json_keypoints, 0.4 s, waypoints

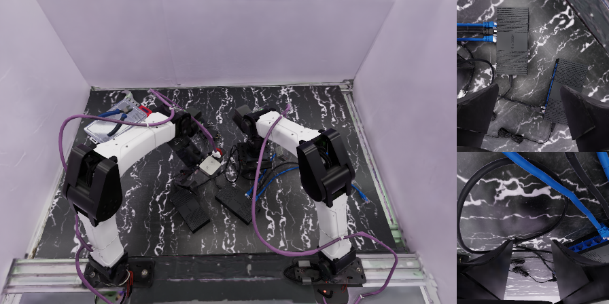R 338 -70 33, -2 -1 -100, -100 -9 2, 55. L 233 44 119, -47 -57 -68, -77 64 0, 86. Camera -117 -14 843, 53 -1 -84, -2 -100 0
{"right": {"points": [340.3, -68.8, 152.9, 374.9, -66.7, 32.1, 300.3, -73.5, 33.8]}, "left": {"points": [289.5, 111.5, 199.9, 192.2, 77.2, 118.9, 274.0, 9.8, 118.5]}}

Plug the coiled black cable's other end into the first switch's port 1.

{"right": {"points": [341.0, -65.9, 134.2, 376.9, -62.8, 13.6, 301.1, -69.6, 14.8]}, "left": {"points": [289.5, 111.6, 199.9, 192.1, 77.2, 118.9, 274.0, 9.8, 118.5]}}
